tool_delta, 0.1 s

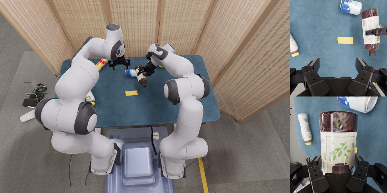R -10 1034 742, -65 72 -24, 70 69 19, 61. L -151 848 664, 0 100 0, 99 0 12, 73. Camera 1205, 2 88 47, 100 -2 0

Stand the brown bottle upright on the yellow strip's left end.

R485449503526496543461 L500500500500500500501
